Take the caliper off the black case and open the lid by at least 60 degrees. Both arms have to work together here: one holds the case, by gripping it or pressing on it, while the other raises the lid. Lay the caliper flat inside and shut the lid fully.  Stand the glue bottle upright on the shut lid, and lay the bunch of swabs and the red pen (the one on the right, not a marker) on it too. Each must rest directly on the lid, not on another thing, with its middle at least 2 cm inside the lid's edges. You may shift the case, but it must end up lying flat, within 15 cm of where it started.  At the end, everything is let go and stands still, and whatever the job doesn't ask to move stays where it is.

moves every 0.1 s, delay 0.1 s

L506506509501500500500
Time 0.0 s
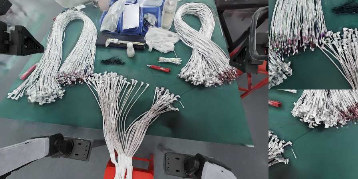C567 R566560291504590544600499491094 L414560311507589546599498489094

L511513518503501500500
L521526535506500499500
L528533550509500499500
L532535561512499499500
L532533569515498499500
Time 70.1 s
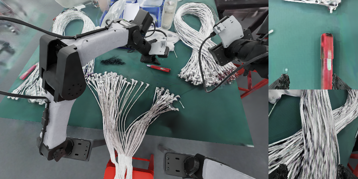C567 R574588333503564577578451538051 L525616339569572497471525408044

L505533491496503504500
L502530494496502503500
L500524497497501502500
L498519498498500502500
L498518499498500502500
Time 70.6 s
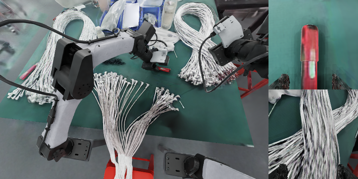C567 R574588333503564577578451538051 L526628336565575491467517407044

L499515499
L499513500
L498513500
L498513500
L498513500
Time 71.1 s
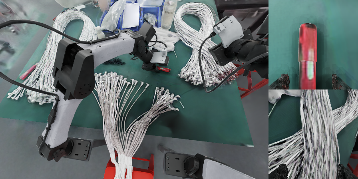C567 R574588333503564577578451538051 L526629336565575490467517407044

L498513500
L498513500
L497513500
L497512500
L497513500
L497512500
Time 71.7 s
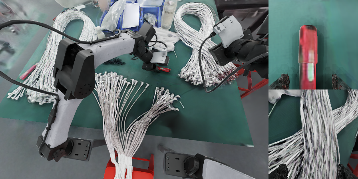C567 R574588333503564577578451538051 L526629336566574490467517407044

L496512500499499503460
L496512500499499503460
L496511501500499503479
L496510501500499503486
L495510501500499503486
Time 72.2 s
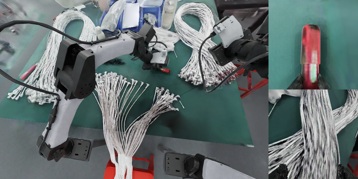C567 R574588333503564577578451538051 L527629335566574489467516407015

L496510501500499503486
L496499502502499502490
L497487502503499501490
L498465503505499499490
L499443504508499496490
L500421505510499494490
L503399507513499492490
L499386511515498489490
L493384514517496488490
L469407522514484491490
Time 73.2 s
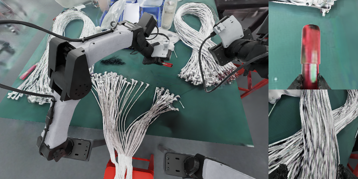C567 R574588333503564577578451538051 L527616337569572494468523408015

L450430532511473494490
L431451545509463496490
L427458558511458495490
L428457561514457494490
L431453561516457493490
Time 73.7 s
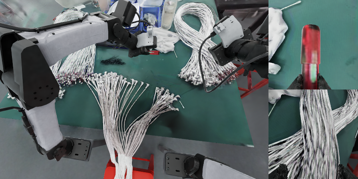C567 R574588333503564577578451538051 L506607347565574519497527404015

L431448560517457493490
L429446561518456493490
L426446560518455494490
L424447559517455494490
L429451557517456494490
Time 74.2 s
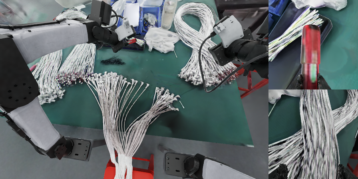C567 R574588333503564577578451538051 L479608365545573551541534415015

L434455555517458495490
L454465546515469495490
L471475540512480496490
L487486537509488496490
L494493535508492497490
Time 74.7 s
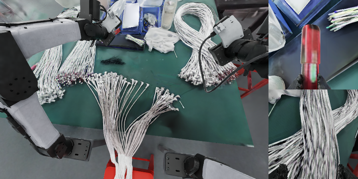C567 R574588333503564577578451538051 L461608379523570568566539437015

L497494534508493497490
L497493534508493497490
L496481529509494496490
L495471523510494496490
L494463518511494496490
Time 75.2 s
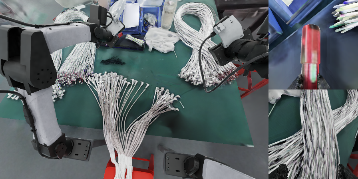C567 R574588333503564577578451538051 L462620386521573565567538436015

L493461518511494496490
L493462517511494496490
L493462517511494496490
L494465515510495496490
L495469511508496497490
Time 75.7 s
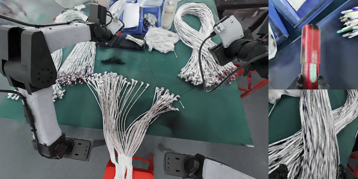C567 R574588333503564577578451538051 L461618388520570568569539439015

L498474506506498498490
L500478503505500499490
L501482501503500499490
L501487500
L501494499
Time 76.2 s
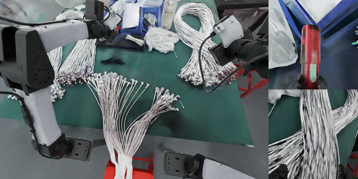C567 R574588333503564577578451538051 L460611390520566573572541444015

hold
L501504498
L501504498
L501504498
L501504498
L501504498
L500504499
L500504499
L500505499
L500506498
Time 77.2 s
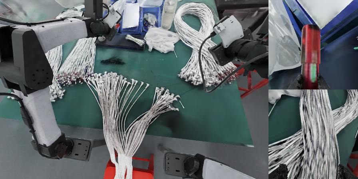C567 R574588333503564577578451538051 L460609391520564574572541444015

L499506498
L500506498
L500505499
L500504499
L499504499
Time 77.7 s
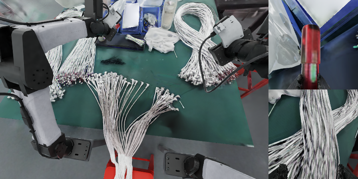C567 R574588333503564577578451538051 L460610390520565573572541444015

L500504500
L500503500
L500513499498501501490
L499523498496501501490
L500530497495501502490
L500537496494501502490
L499542496493500503490
L499544496493500503490
L499542495493501503490
L498540495493501502490
L499533496495500502490
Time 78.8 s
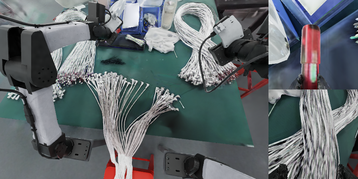C567 R574588333503564577578451538051 L460617390519569570571539442015

L500528496495501502490
L499524496496501502490
L499522497496500501490
L499522497497501501490
L500522496496501501490
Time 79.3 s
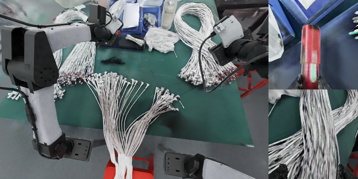C567 R574588333503564577578451538051 L460619390519570569571539441015

L499520497497501501490
L500514497
L499507498
L499507498
L499507498499500501514
L499507498499500501513
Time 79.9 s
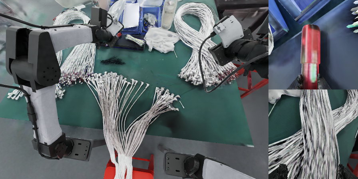C567 R574588333503564577578451538051 L460623389518572567571538441016

L499507498499500501512
L500510496
L500510496
L500510496
L504500494
L507492491
L508473491501501499500
L508455490504501498500
